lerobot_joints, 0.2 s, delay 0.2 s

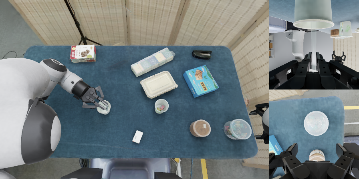R joints -11 -14 -27 -145 -8 132 13, 345 -519 210, 0 0 -100, -100 0 0, 83. L joints -17 35 29 -117 -58 70 -62, 407 123 145, -49 -85 -20, 87 -50 0, 11. Camera 244 -36 821, 35 2 -94, 6 -100 0
{"right_j1.pos": -11.4, "right_j2.pos": -14.0, "right_j3.pos": -26.8, "right_j4.pos": -144.9, "right_j5.pos": -8.4, "right_j6.pos": 131.8, "right_j7.pos": 13.3, "right_grip.pos": 98, "left_j1.pos": -17.3, "left_j2.pos": 35.1, "left_j3.pos": 29.5, "left_j4.pos": -116.7, "left_j5.pos": -58.1, "left_j6.pos": 70.3, "left_j7.pos": -61.7, "left_grip.pos": 13}

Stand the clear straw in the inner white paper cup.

{"right_j1.pos": -11.4, "right_j2.pos": -14.0, "right_j3.pos": -26.8, "right_j4.pos": -144.9, "right_j5.pos": -8.4, "right_j6.pos": 131.8, "right_j7.pos": 13.3, "right_grip.pos": 100, "left_j1.pos": -17.0, "left_j2.pos": 35.4, "left_j3.pos": 29.3, "left_j4.pos": -116.3, "left_j5.pos": -58.2, "left_j6.pos": 70.3, "left_j7.pos": -61.7, "left_grip.pos": 43}
